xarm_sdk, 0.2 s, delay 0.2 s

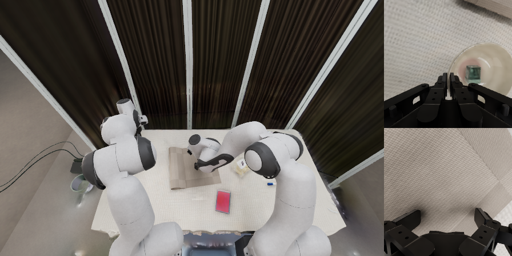R 500 9 8, 11 -21 -97, 73 -65 22, 85. L 580 432 146, -13 -6 -99, -91 -39 15, 4. Camera -63 73 1067, 64 2 -77, -1 -100 -3
right.set_servo_cartesian([500.2, 9.1, 8.5, 167.4, 4.7, 47.0])
right.set_gripper_position(848)
left.set_servo_cartesian([580.5, 431.9, 146.4, 171.6, -0.3, -66.6])
left.set_gripper_position(43)

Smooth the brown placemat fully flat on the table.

right.set_servo_cartesian([491.4, -41.4, 17.6, 165.8, 4.1, 47.9])
right.set_gripper_position(846)
left.set_servo_cartesian([580.4, 431.9, 146.5, 171.5, -0.3, -66.6])
left.set_gripper_position(2)
